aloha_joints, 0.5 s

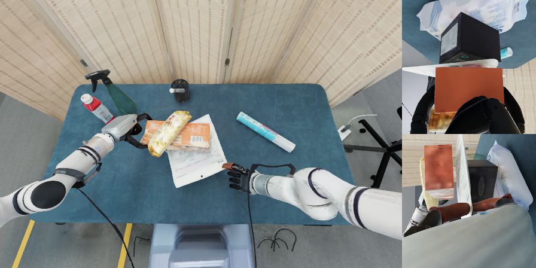R joints 88 -56 -15 -106 57 -3 33, 386 -97 171, 55 82 -14, -8 -12 -99, 0, tips 19 95 109, 13 105 141, 1 78 88, -14 83 75, -29 89 63. L joints -59 -54 -15 -100 22 28 10, 489 160 224, -5 -82 -57, 100 -6 0, 79, tips 33 78 131, 46 144 143, 46 79 85, 56 80 67, 67 77 50. Camera 257 -28 761, 39 1 -92, -2 -100 -2
[-1.029, -0.951, -0.269, -1.747, 0.381, 0.492, 0.176, 0.84, 0.033, 0.078, 0.131, 0.046, 0.144, 0.143, 0.046, 0.079, 0.085, 0.056, 0.080, 0.067, 0.067, 0.077, 0.050, 1.539, -0.983, -0.264, -1.854, 0.988, -0.060, 0.582, 0.00, 0.019, 0.095, 0.109, 0.013, 0.105, 0.141, 0.001, 0.078, 0.088, -0.014, 0.083, 0.075, -0.029, 0.089, 0.063]

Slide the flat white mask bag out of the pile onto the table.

[-1.029, -0.951, -0.269, -1.747, 0.381, 0.492, 0.176, 0.53, 0.033, 0.078, 0.131, 0.046, 0.144, 0.143, 0.046, 0.079, 0.085, 0.056, 0.080, 0.067, 0.067, 0.077, 0.050, 1.259, -0.841, -0.155, -1.958, 0.882, -0.029, 0.476, 0.00, 0.019, 0.095, 0.109, 0.013, 0.106, 0.142, 0.001, 0.078, 0.088, -0.014, 0.083, 0.075, -0.029, 0.089, 0.063]
